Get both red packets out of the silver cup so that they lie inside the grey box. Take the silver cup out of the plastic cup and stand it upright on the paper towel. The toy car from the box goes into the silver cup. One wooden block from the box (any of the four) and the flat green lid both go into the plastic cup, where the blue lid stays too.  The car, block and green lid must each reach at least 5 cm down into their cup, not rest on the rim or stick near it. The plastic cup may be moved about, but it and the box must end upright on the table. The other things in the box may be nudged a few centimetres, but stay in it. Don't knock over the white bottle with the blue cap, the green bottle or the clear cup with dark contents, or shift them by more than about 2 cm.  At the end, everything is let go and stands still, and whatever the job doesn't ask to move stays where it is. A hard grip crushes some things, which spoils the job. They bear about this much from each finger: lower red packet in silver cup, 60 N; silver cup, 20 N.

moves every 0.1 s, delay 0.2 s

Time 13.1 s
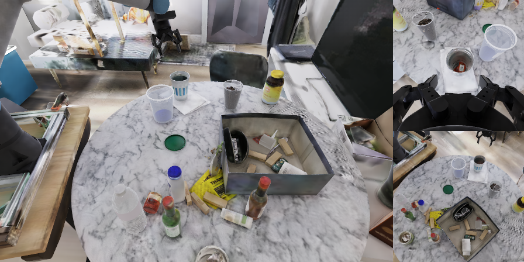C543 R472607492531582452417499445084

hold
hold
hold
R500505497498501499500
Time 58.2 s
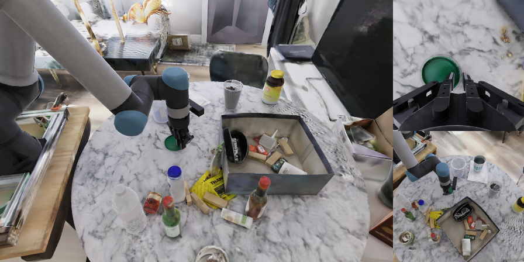C543 R486652388501600500567500425018

R498506499
R498505499
R498504499
R498503499
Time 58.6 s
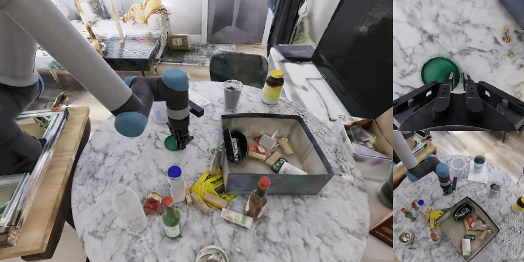C543 R486653388501600500567500425018

R499503499
R499502499
R499502499
hold
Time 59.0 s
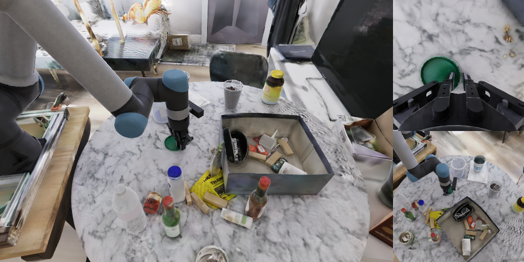C543 R485654388500600500567500425018

hold
hold
R500500500500500501482
R500500500500500501482
R499500500500500501482
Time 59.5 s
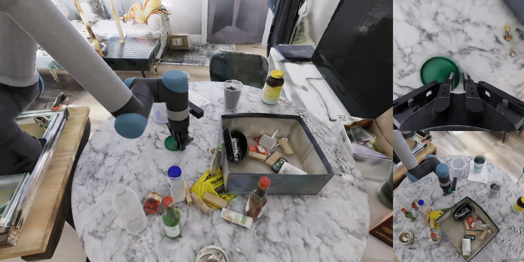C543 R485654387500600500567500425018

hold
R499497500500500500488
R499495500
R499484500
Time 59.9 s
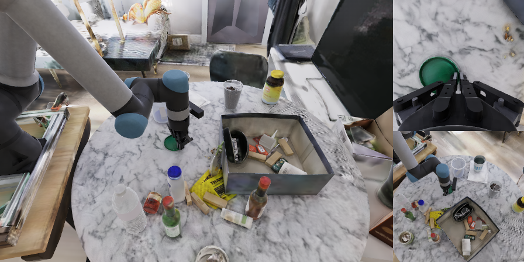C543 R485654387500600500566500425004

R500473500
R500461503499497499496
R499452506499494497496
R498443513499488494496
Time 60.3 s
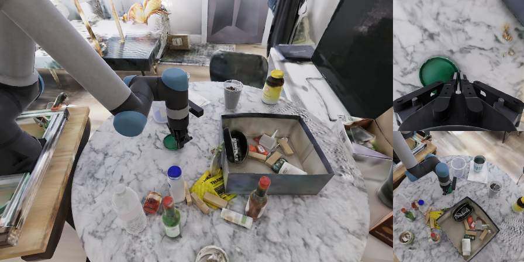C543 R485651387500600500567501425004

R497436519498483491496
R495431523498479489496
R494428526498476488496
R493427528498474487496
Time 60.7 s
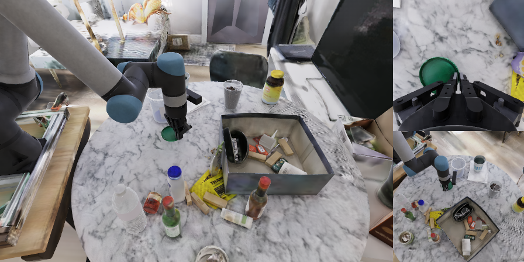C543 R484640389503600500572497431004

R492427529498473487496
R492427529497473487496
R492427530497473487496
R493443523498480490496
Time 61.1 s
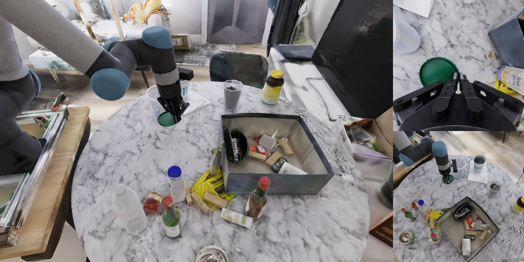C543 R483623395513599500584489447004

R495460517499486493496
R497476511500492496496
R498487507500496498496
R499492505
